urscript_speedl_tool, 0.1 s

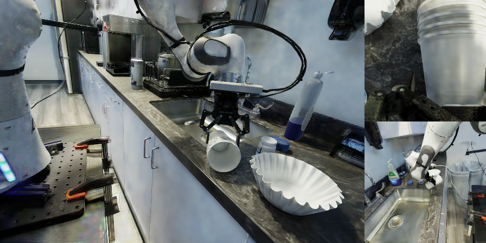R 151 267 462, -3 86 -50, -99 4 13, 87. Camera 300, 4 40 92, 99 -11 0

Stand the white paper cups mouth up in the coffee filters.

speedl(in_tool([0.013, 0.000, 0.000, -0.02, -0.67, -0.02]), a=5)
rq_move(0)
